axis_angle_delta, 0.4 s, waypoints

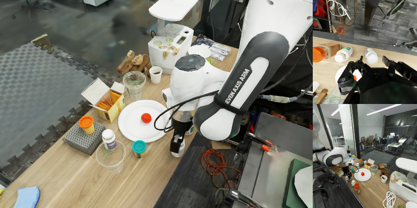R 428 58 76, -2 2 -100, -18 98 2, 70. Camera 295 430 723, 34 -56 -75, -86 -52 0

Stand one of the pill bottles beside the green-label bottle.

position: 0.3 -0.1 0.0; rotation: -0.68 -0.67 -0.31 1.6; gripper: 3.0
